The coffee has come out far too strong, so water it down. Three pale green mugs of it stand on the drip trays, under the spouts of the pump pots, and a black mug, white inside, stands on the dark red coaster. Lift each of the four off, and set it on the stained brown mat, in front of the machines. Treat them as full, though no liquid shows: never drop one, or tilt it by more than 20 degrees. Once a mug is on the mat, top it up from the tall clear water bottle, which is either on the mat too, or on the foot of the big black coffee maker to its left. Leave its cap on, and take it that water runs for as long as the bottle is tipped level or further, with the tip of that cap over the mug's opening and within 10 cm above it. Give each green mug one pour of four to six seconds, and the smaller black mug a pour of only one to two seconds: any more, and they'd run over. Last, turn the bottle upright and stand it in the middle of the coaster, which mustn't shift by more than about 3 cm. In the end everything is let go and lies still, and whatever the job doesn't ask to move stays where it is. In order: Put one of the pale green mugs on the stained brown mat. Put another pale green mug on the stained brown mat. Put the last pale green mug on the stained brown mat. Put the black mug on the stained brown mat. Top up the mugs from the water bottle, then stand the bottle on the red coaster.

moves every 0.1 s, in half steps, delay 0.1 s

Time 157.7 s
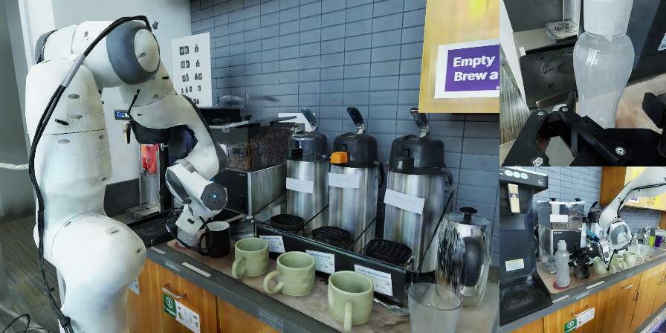C511 R445592522465541584592498540080e433479399

R508474454494498504500
R508476456494498504500
R506478460494498502500
R506480462494498502500
R503482464494498504500
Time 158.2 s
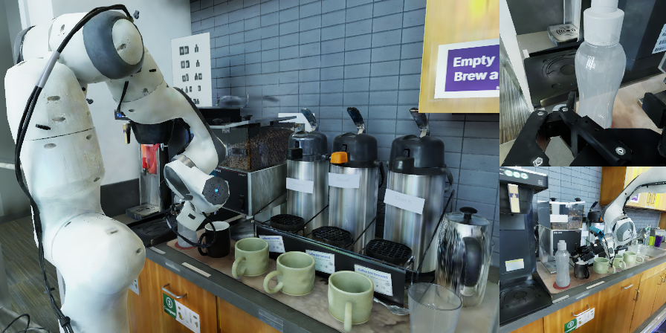C511 R446587517465541584592498540080e428477393

R505484466494498504500
R503490470494498504500
R503496474494498504500
R501500478494498502500
R501504480494498502500
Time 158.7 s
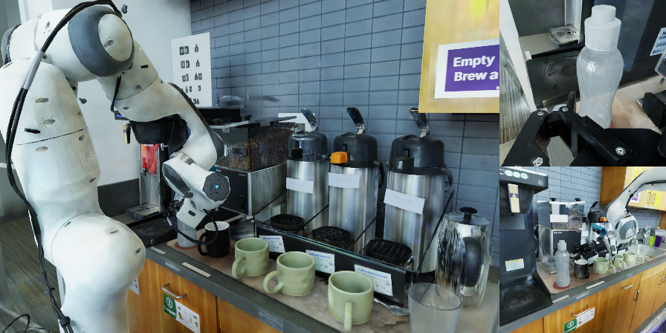C511 R447585515465541584592498540080e425477389

R501504480494498502500
R501504480494498504500
R501502484
R500500490
R498500496
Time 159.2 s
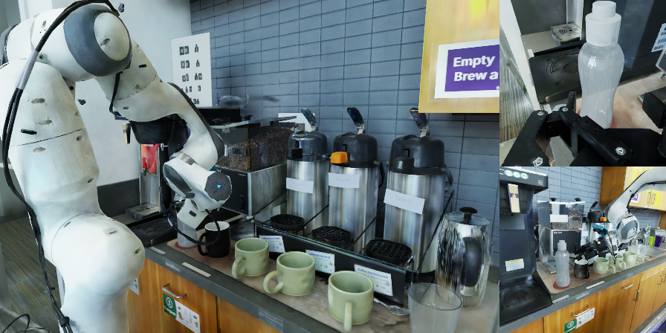C511 R447585513463542583592500540080e425477389

hold
hold
hold
hold
hold
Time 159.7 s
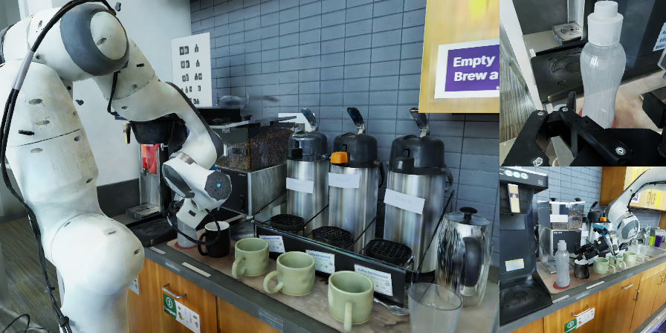C511 R447585513463543583591501541080e424477388

hold
hold
hold
hold
hold
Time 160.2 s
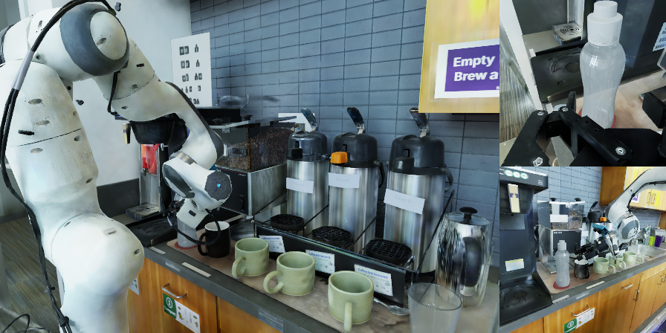C511 R447585513463543583591501540080e424477388

hold
hold
hold
hold
hold
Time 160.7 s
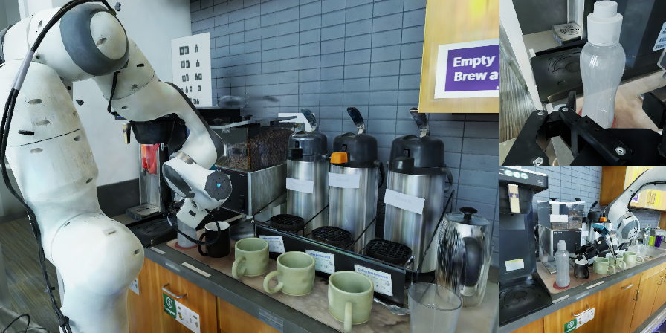C511 R447585513463543583591501540080e424477388

done
